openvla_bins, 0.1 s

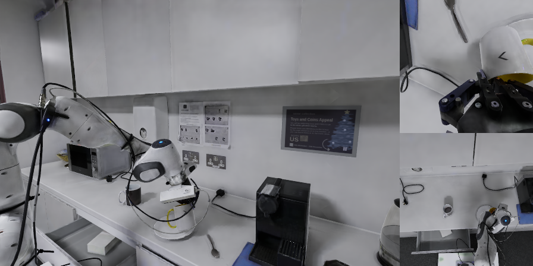R -37 321 862, 31 84 44, -95 25 19, 10. Camera 562, -1 -99 -14

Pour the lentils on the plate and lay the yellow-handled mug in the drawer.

129 130 122 114 131 120 0
